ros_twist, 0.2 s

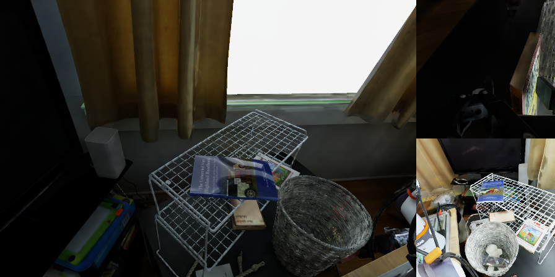R 225 -264 -2, 33 83 -45, 18 41 89, 56. Camera 26 450 871, 73 -30 -61, -34 -94 5

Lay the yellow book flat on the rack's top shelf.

twist: {linear: {x: 0.001, y: -0.004, z: 0.017}, angular: {x: -0.02, y: 0.02, z: 0.00}}
gripper: {position: 0.016}
